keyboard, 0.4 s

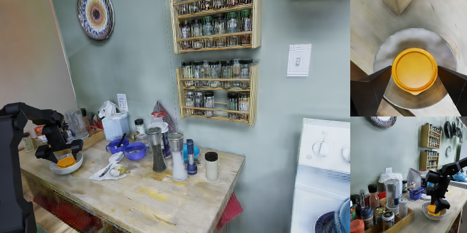R -556 476 823, -5 97 24, 98 0 20, 76. Camera 533, -3 35 94, 100 10 0

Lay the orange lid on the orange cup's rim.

> f6 s1 x7
